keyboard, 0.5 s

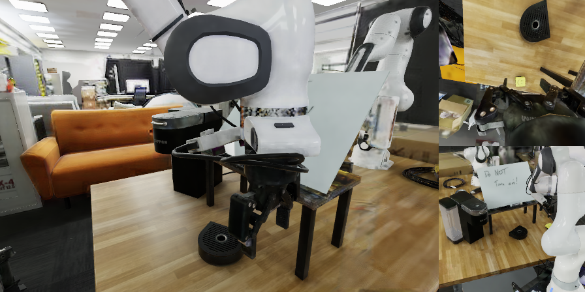R 76 243 295, 2 100 1, 73 -3 69, 88. Camera 405, 0 28 96, 100 0 0

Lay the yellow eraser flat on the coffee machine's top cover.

> d33 f36 s26 k1 q2 j1
